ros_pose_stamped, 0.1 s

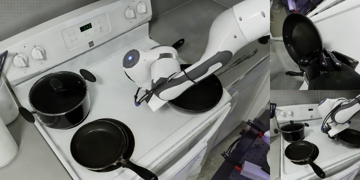R 497 173 42, -15 -46 -87, 29 82 -49, 14. Camera 111 781 895, 45 -49 -75, -73 -68 0
pose: {position: {x: 0.4965, y: 0.1725, z: 0.0417}, orientation: {x: -0.162, y: -0.954, z: 0.248, w: 0.038}}
gripper: {position: 0.0140}

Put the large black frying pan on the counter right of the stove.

pose: {position: {x: 0.4886, y: 0.1679, z: 0.0586}, orientation: {x: -0.163, y: -0.952, z: 0.255, w: 0.043}}
gripper: {position: 0.0002}
